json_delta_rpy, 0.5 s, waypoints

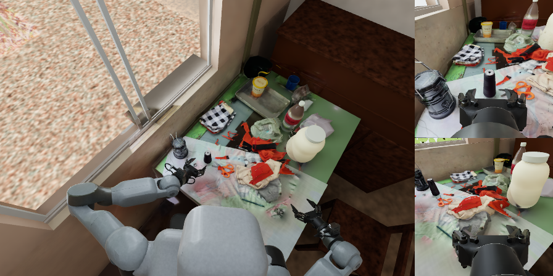R 292 -462 162, 75 30 -59, 36 -93 -1, 89. L 480 58 118, 70 -42 -58, -51 -86 0, 78. Camera 34 -9 1305, 45 3 -89, 8 -100 1

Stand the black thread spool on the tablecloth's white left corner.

{"left": {"position": {"x": 62.5, "y": -35.6, "z": -50.1}, "rotation": {"roll": 0.0, "pitch": -0.1, "yaw": 0.0}}}
